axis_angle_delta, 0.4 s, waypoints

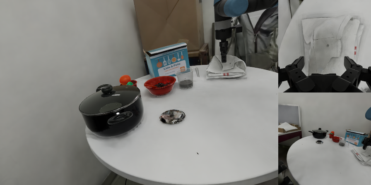R 672 -425 79, 0 0 -100, -44 90 0, 85. Camera 225 455 365, 76 -52 -38, -62 -75 -22

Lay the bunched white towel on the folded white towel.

position: 0.0 0.0 2.5; gripper: 8.5
